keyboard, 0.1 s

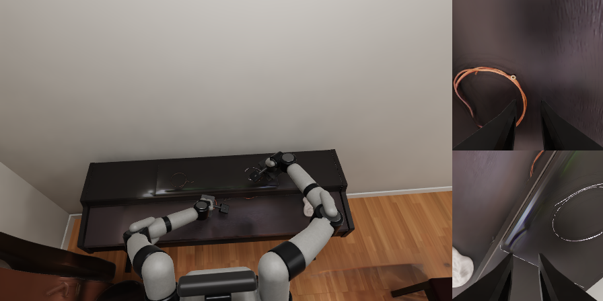R 191 1122 626, -1 100 0, -57 0 82, 23. L -108 1291 529, -2 99 17, -18 16 -97, 23. Camera 1318, -1 82 57, 100 1 0

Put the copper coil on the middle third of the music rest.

L> w1 x23
